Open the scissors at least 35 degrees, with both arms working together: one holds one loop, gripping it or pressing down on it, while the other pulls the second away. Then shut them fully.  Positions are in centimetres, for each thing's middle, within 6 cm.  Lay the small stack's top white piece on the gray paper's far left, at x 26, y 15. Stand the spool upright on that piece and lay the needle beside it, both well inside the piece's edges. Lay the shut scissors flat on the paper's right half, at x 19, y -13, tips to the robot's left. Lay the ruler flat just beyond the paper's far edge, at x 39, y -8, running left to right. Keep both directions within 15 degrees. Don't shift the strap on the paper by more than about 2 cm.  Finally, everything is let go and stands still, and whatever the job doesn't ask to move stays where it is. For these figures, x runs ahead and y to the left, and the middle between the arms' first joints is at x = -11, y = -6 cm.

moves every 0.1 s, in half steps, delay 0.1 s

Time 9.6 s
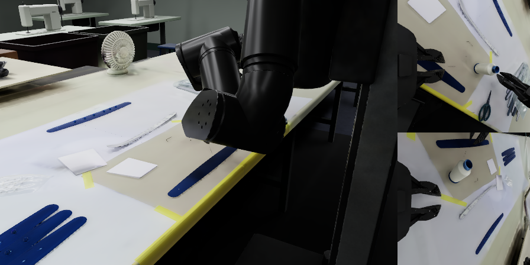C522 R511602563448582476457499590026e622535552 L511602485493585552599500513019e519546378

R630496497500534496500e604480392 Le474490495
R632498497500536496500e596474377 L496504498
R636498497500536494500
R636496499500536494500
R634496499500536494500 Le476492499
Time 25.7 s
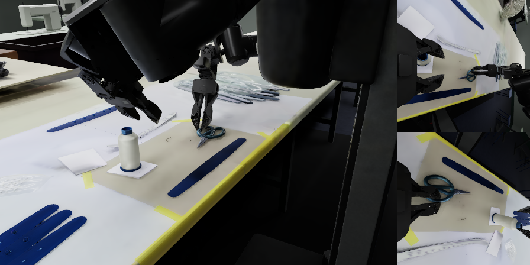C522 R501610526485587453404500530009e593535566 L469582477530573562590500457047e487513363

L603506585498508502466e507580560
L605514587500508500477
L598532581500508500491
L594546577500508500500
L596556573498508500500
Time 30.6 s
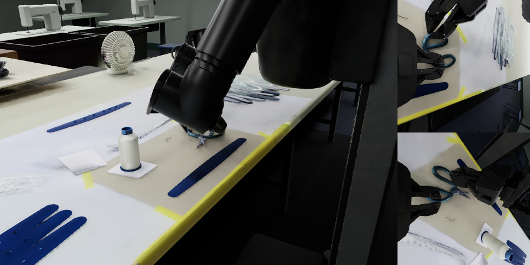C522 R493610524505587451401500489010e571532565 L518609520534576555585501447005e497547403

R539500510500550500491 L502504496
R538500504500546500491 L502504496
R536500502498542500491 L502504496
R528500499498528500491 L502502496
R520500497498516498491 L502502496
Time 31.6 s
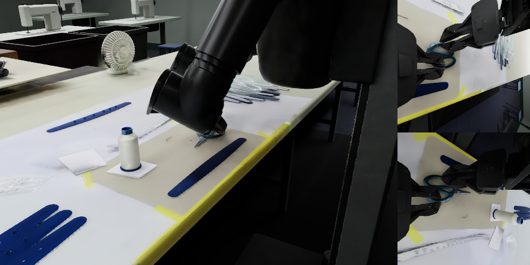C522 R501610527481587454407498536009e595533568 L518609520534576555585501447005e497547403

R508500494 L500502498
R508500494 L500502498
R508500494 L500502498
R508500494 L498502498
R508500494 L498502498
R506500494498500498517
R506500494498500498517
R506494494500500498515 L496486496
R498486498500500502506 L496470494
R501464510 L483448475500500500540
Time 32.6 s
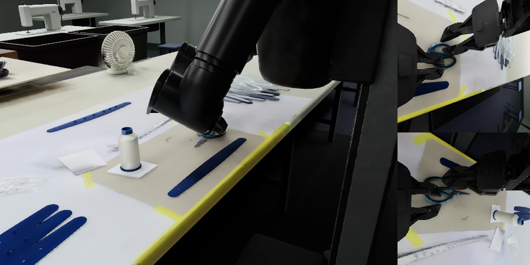C522 R502610526482587453407501536024e595532568 L519609518534577554585500447005e497546401

R503444524 L470430460504500500540
R511432557502500502535 L450430433504500502540
R520430579502500502535 L445436415502500502528
R518442583502502502526 L452452426502500502517
R517454565500502502510 L463460448504500502509
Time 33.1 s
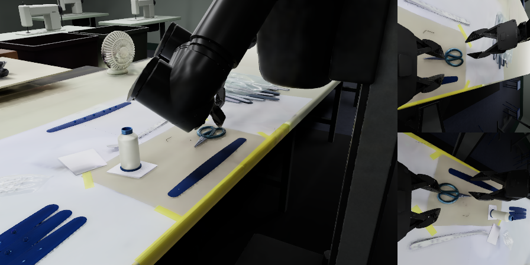C522 R507597537483587453407501535054e600525574 L510595503534577553585499447055e492539388

R510474538 L483476473
R501490520e508498500 L494486492
R498496502e502508494 L504490504e506506502
R494496502 L502490504
R494496502 L504490506
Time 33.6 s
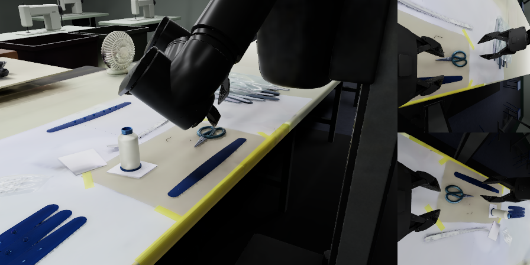C522 R509593544483587453407501536059e604520576 L506593496533577554585500447060e492535381

R494496502 L504490506
R494496502 L500492506
R496498500 L498496504
R496498500 L500496502
hold
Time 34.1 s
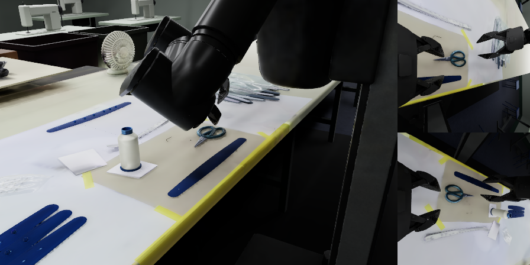C522 R509592544482587453407500536059e604521576 L506591497534577555585500447060e492535381

hold
hold
hold
hold
hold
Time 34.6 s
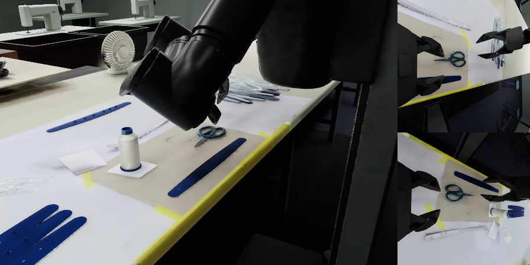C522 R509592544482587453407500536059e604521576 L506591497534577555585501447060e492535381

hold
hold
hold
hold
hold
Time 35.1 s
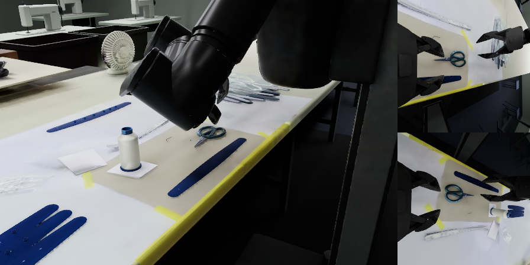C522 R509592544482587453407500536059e604521576 L506591497534577555585500447060e492536381

hold
hold
hold
hold
hold
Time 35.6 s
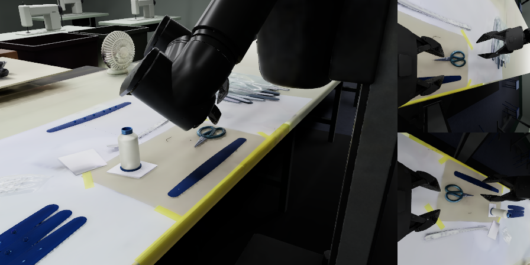C522 R509592544482587453407500536059e604521576 L506591497534577555585500447060e492536381

done
